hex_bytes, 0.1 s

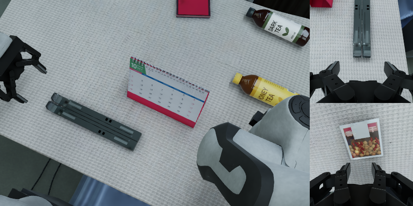R 190 794 120, -14 98 -13, 82 4 -57, 42. L -317 787 345, 41 89 -20, -44 0 -90, 85. Camera 885, 0 94 35, 100 0 0

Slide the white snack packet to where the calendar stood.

7F980E80F7FC8157DF816800800800800800800010
